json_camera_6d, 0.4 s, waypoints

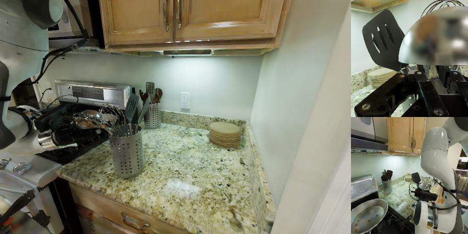R -257 34 523, 98 -22 -1, 9 48 -87, 26. Camera 404, 2 -94 -33
{"arm": {"position": [-0.257, 0.034, 0.523], "rotation": [-0.194, -0.851, -0.488, 0.095, 0.479, -0.873], "gripper": 0.026}}

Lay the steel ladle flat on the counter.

{"arm": {"position": [-0.257, 0.034, 0.523], "rotation": [-0.194, -0.851, -0.488, 0.095, 0.479, -0.873], "gripper": 0.000}}
